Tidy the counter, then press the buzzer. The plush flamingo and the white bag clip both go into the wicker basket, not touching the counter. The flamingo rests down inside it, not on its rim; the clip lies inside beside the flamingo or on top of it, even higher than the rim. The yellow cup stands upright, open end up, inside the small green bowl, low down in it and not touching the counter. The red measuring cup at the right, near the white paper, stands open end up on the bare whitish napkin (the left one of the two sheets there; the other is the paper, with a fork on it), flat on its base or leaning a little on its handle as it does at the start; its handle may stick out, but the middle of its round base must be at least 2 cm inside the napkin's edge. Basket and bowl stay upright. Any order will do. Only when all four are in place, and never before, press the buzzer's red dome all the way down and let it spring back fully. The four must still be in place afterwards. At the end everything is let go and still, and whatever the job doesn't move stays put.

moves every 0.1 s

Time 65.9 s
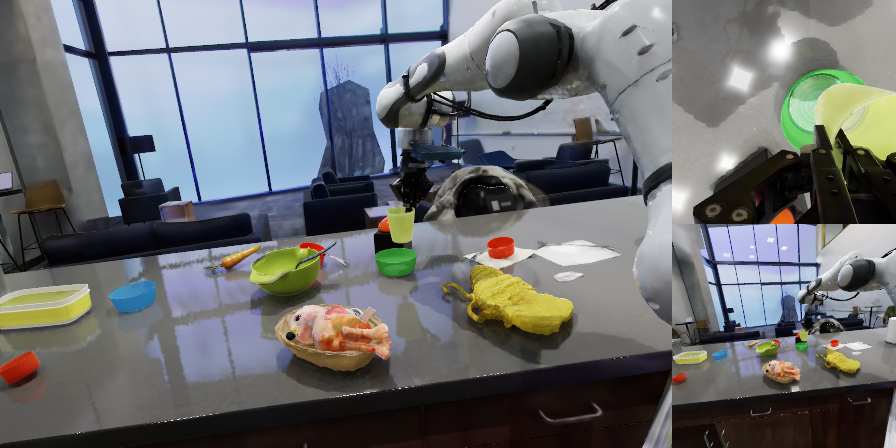C515 R544568503489599496411488455005e580489389

R493516513498510500496
R494515511498509500496
R495513510499508500496
R495512510499508500496
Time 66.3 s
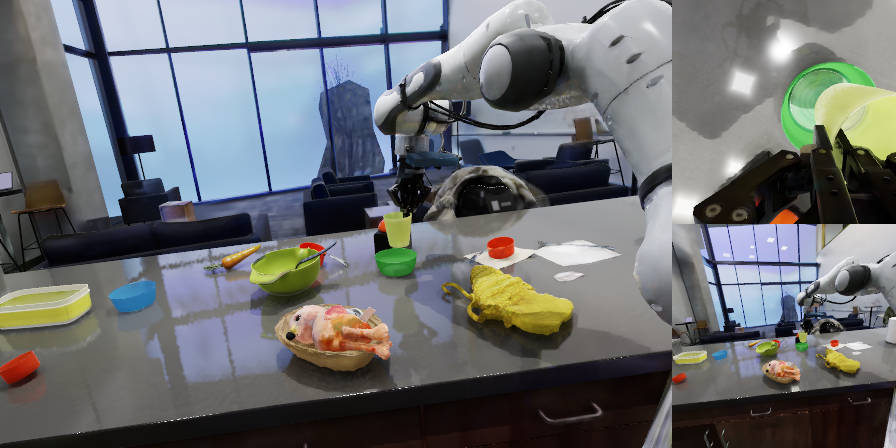C515 R542572505489599495409488461005e579492391

R495511510499507500496
R495511510500507500496
R495511510500507500496
R496509509500506500496
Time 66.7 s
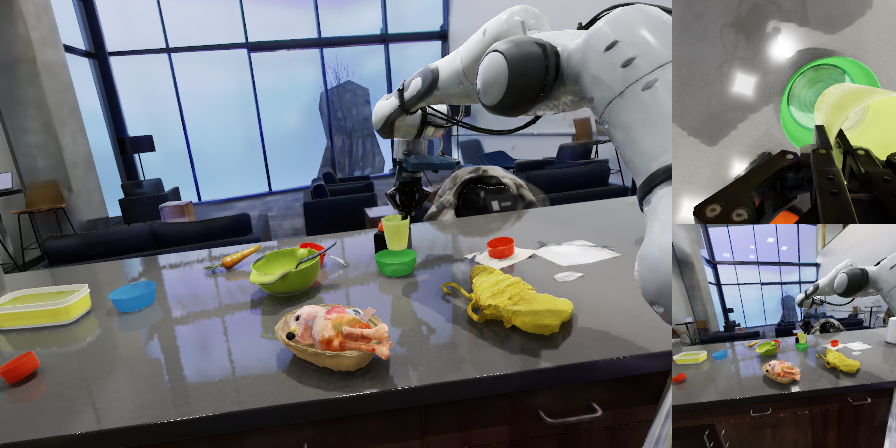C515 R541574506488599495407488465005e579493392

R498507507500505500496
R499505507500504500496
R499503506500503500496
R499503506500503500496
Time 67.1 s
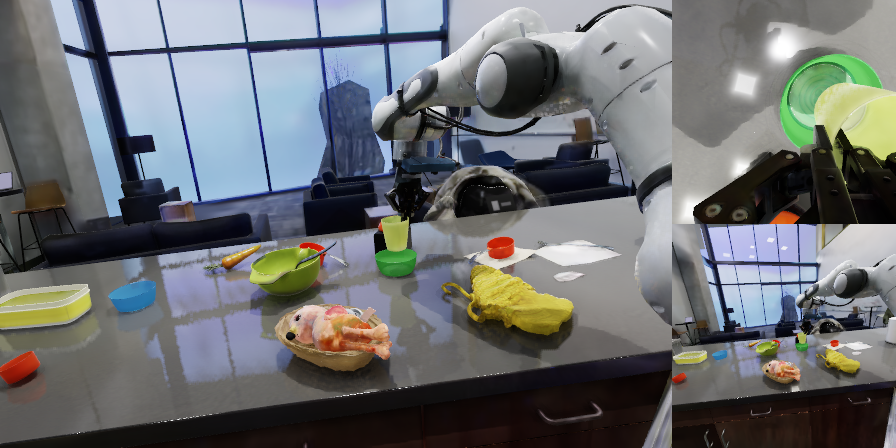C515 R541575506488599496407488466005e578494393

R499503506500503500496
R499504505
R499503503
R500502502
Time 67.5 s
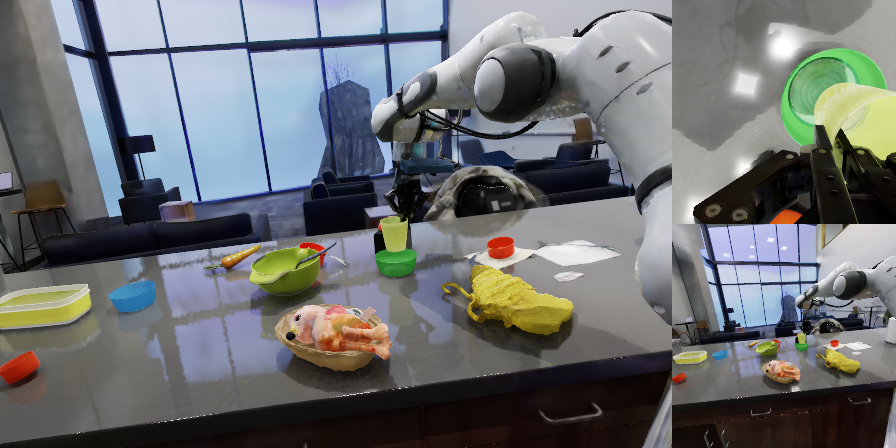C515 R541576507488599496406488468005e578495394

hold
hold
R501498499
R501499498
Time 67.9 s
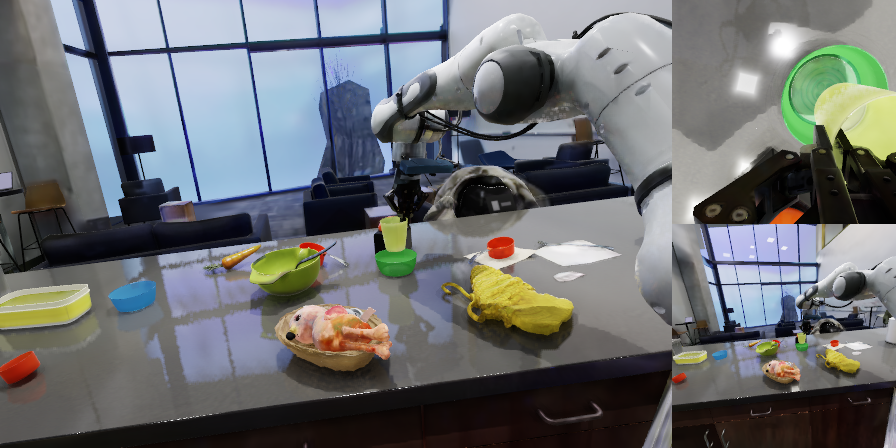C515 R540576508488599496406488468005e578496394

R501499498
R501500497
R501500497
R501500497
R501500497
R501512497
R501522497
R501529497
R500524500
R500522502
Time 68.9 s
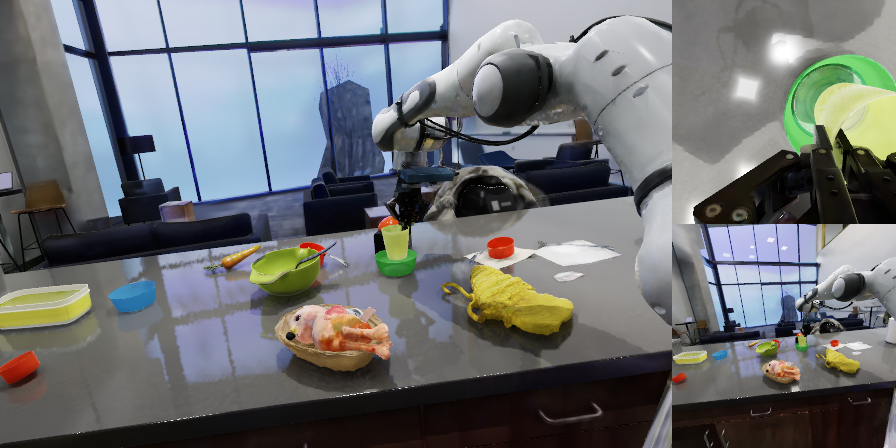C515 R541583507489599494406488469005e578497395

R499518502
R499516502
R499515502
R499514502
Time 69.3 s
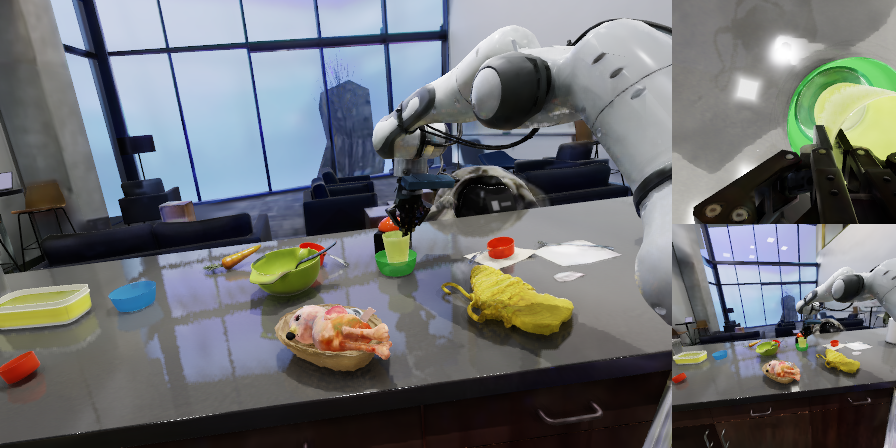C515 R541587507489599494406488469005e578498395

R499513502
R498513502
R498513502
R498510502
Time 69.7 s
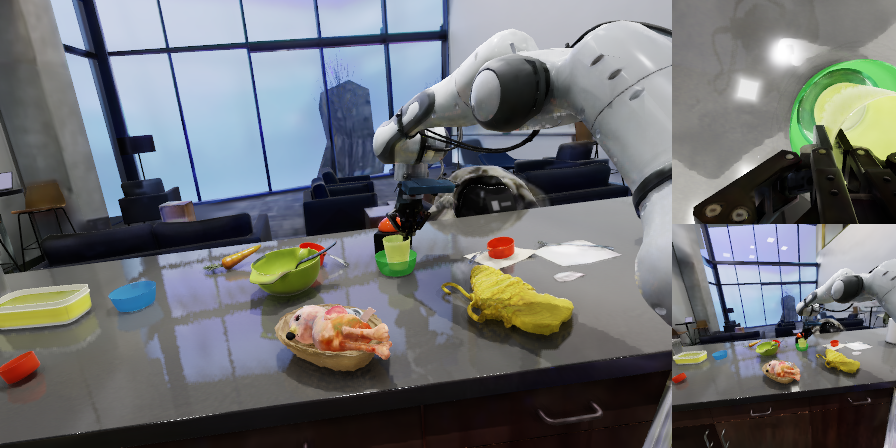C515 R541590507489599494406488470005e578498396

R498507503
R498505503
R498503503
R498503503
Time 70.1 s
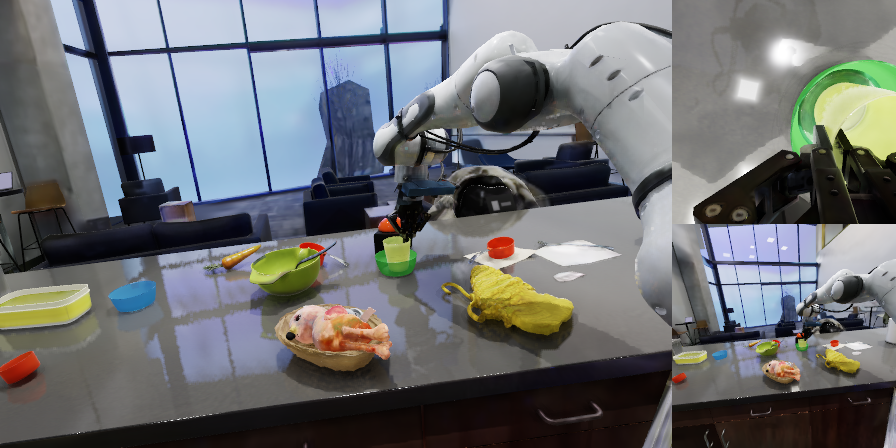C515 R541591507489599495405488470005e578498396

R498503503
R498503501
R498502500
hold
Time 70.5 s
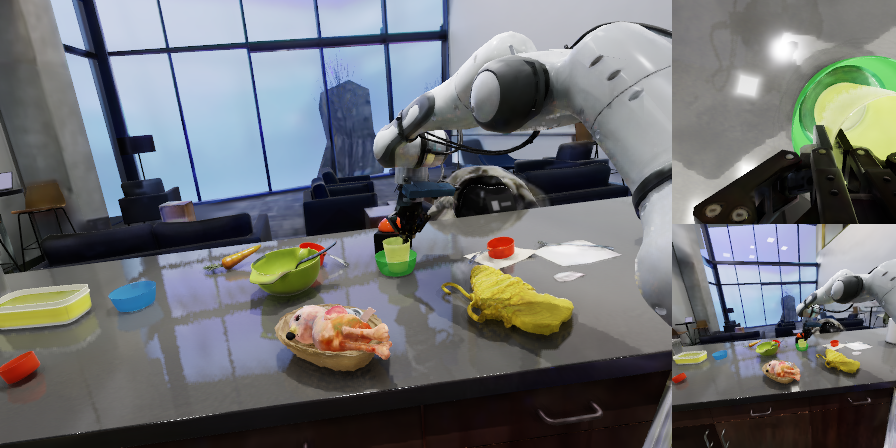C515 R541591507489599496406488469005e578498396

hold
hold
hold
hold
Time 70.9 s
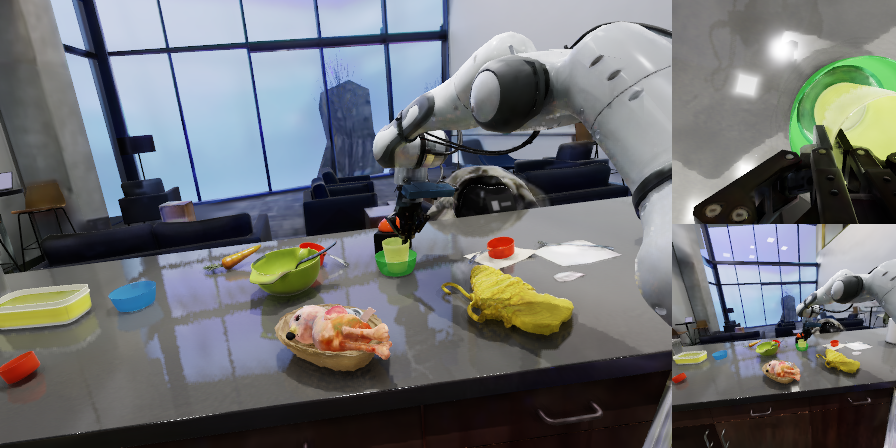C515 R541592507488599496406488468005e578498396

hold
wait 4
R501499499500500500530
R501499499500500500530
R501499499500500500527
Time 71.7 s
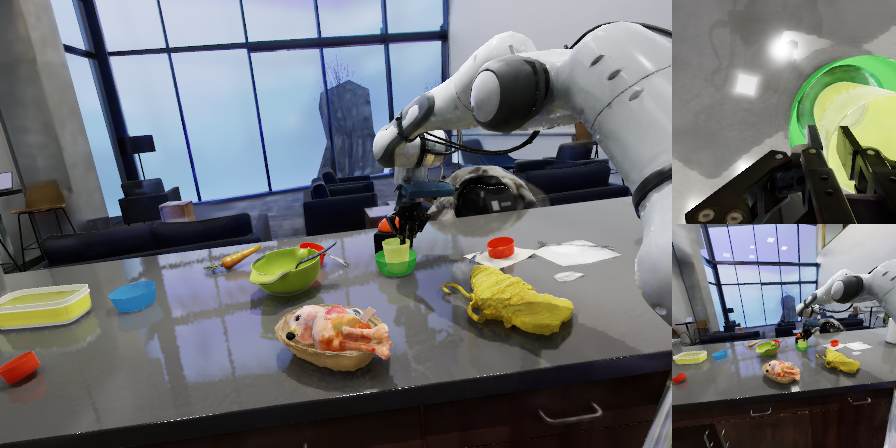C515 R541591507488599496406488468015e578498396

R501499499500500500519
R501500499499500500510
hold
hold
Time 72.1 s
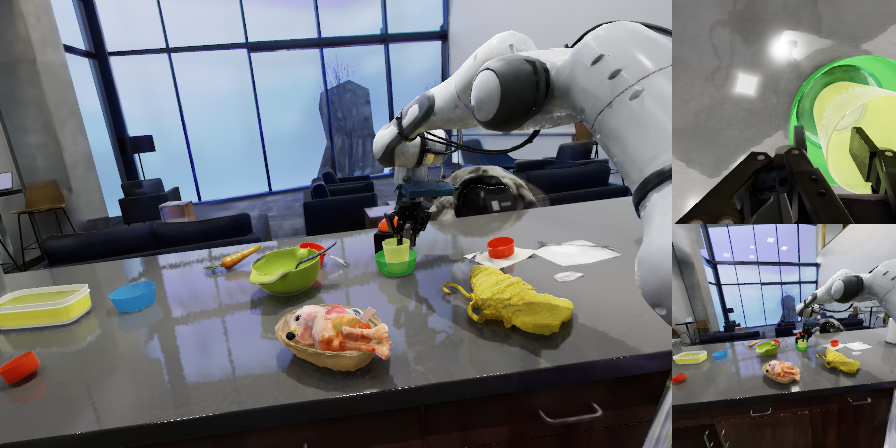C515 R541591507488599496406488468034e578498396

hold
hold
hold
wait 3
R501477503502500500500
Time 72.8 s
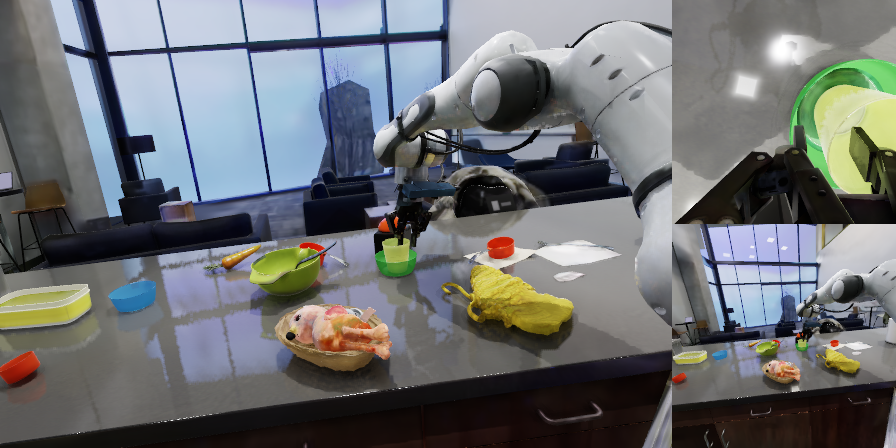C515 R541591507488599495406487468034e578498396

R503453505505501500500
R502441519513502501500
R501436532520503501500
R499451541522504500500
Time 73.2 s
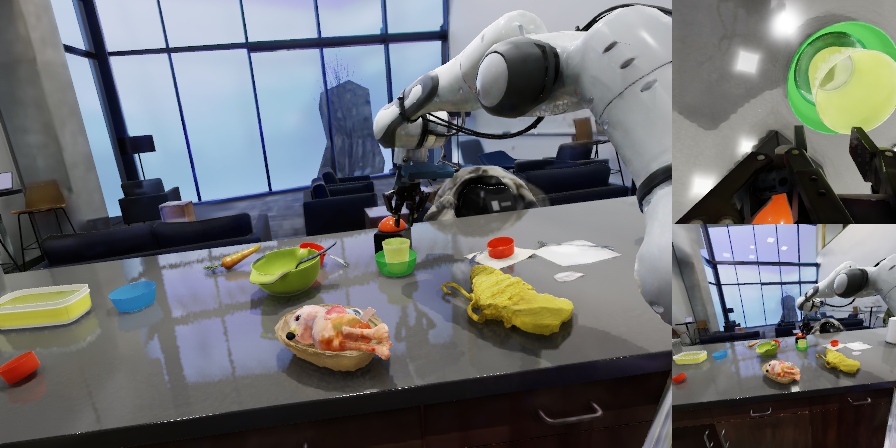C515 R540575514485599508406489467034e579493393

R499470544522505500500
R499486543520505499500
R498494545519505498500
R497496547519506498500
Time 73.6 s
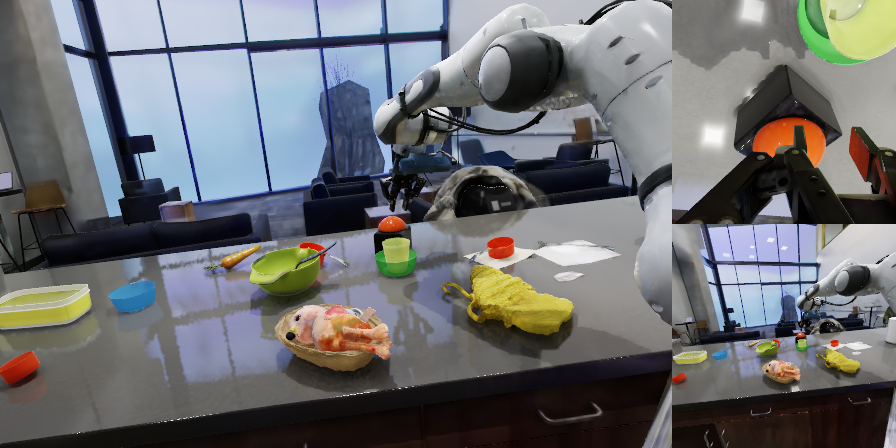C515 R539568524482595525406491468034e579492391

R496497548519506498500
R496499539515505497500
R496500536513504497500
R496499534512504497500
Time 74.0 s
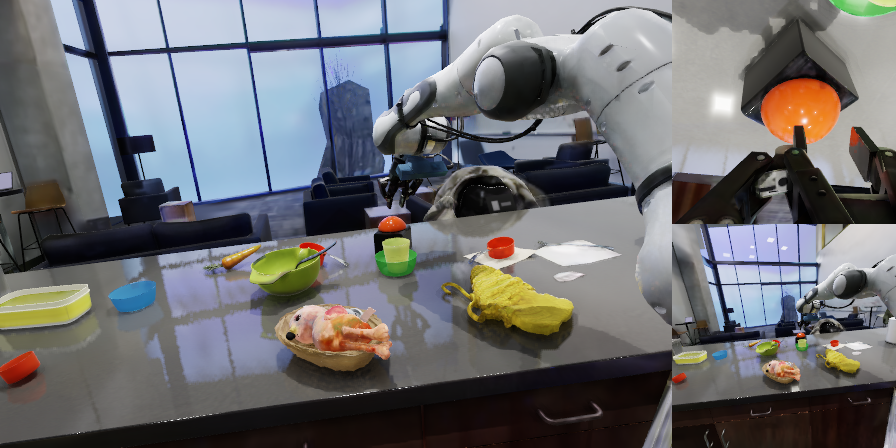C515 R538567534482590539405494470034e578495393

R496498533512504498500
R496499531511504498500
R496499527509503498500
R496499525508503497500
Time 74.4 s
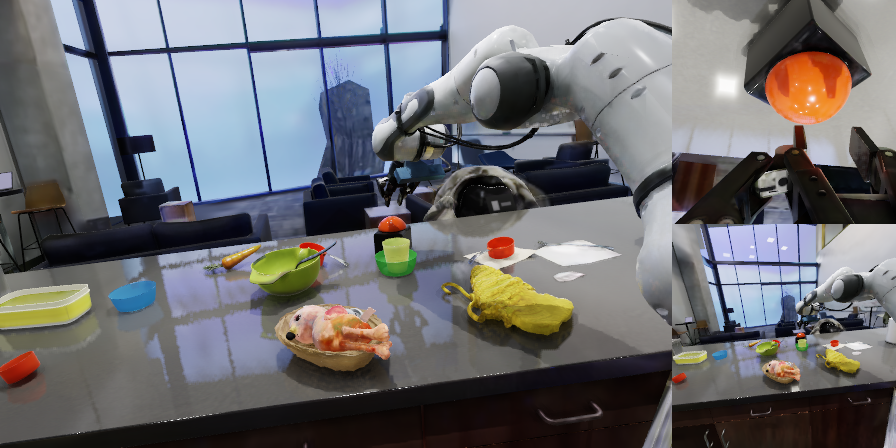C515 R537567540482587546404496471034e577498395

R496499523508503497500
R496499522508503497500
R496499521508503498500
R496499520507503498500
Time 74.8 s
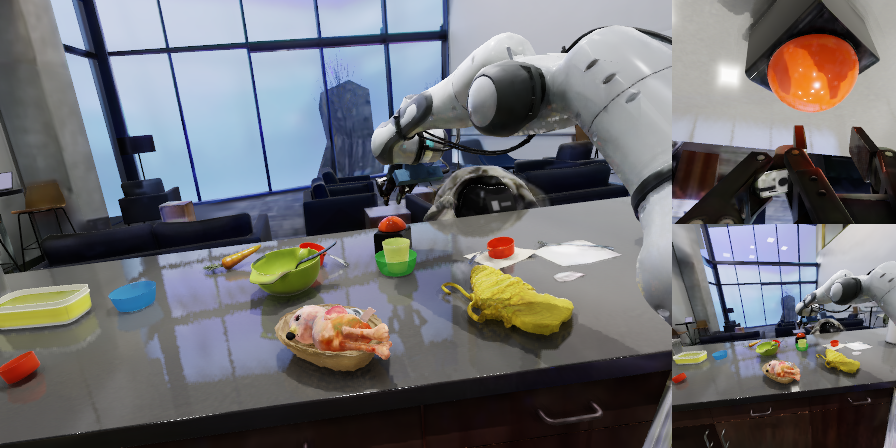C515 R537567543482585549404496471034e577500396

R497499517506503497500
R497499514505503497500
R497499512504503497500
R497500510504502497500
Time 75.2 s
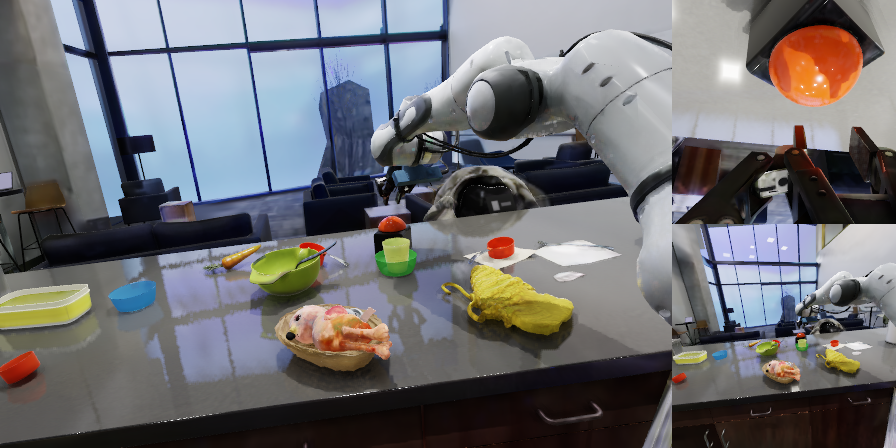C515 R537567545482584551404497472034e576501397

R497500510504502497500
R498500509504502497500
R497501508503502498500
R498501506
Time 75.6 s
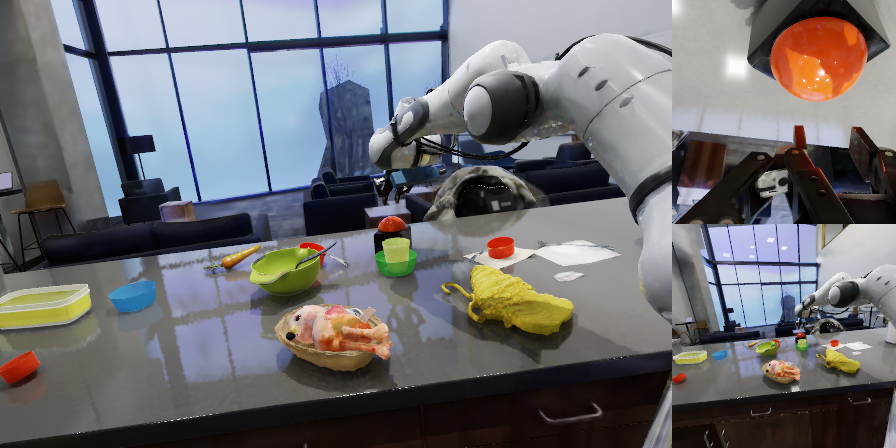C515 R536567546484583553404499473034e575502397

R499500504
R501499502
R502499500
R502499499
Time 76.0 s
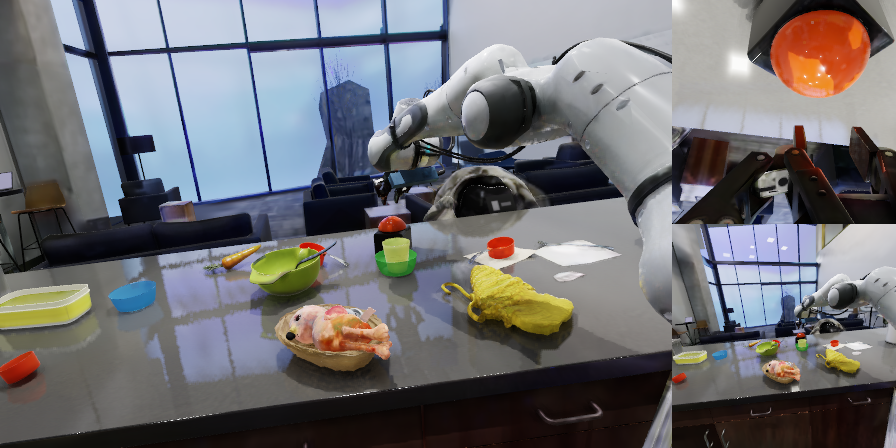C515 R536567548485583554404500474034e575503398

hold
hold
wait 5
R500507499500500500466
R500515500500500500466
